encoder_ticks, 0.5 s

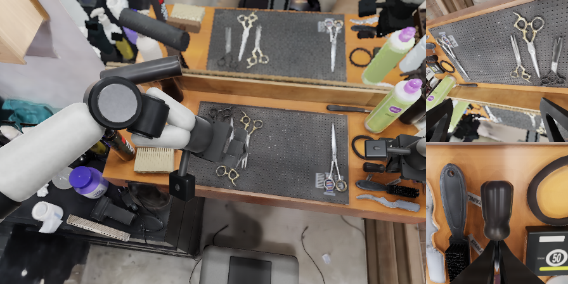R joints -66 72 -78 -109 8 26 -57, 383 -277 33, 0 10 -99, 100 -4 -1, 4. L joints -74 81 -59 -129 -46 -57 -26, 331 121 214, 20 -41 -89, 33 88 -34, 89. Camera 125 80 726, 38 11 -92, 13 -99 -7
1292,2868,1166,803,2138,2340,1395,4,1212,2975,1375,582,1527,1405,1748,89

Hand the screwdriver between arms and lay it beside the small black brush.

1311,2854,1164,816,2127,2342,1416,0,1212,2975,1375,582,1527,1405,1748,90
